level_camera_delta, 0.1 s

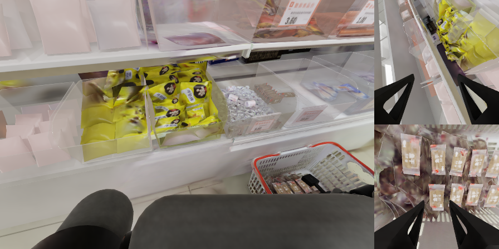R 528 686 173, -5 99 16, 96 1 28, 53. L -294 121 122, 50 10 86, -44 89 15, 89. Base. Camera 813, 0 72 70, 100 0 0

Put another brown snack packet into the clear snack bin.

R501501500500500500501 L500500500 B500500500
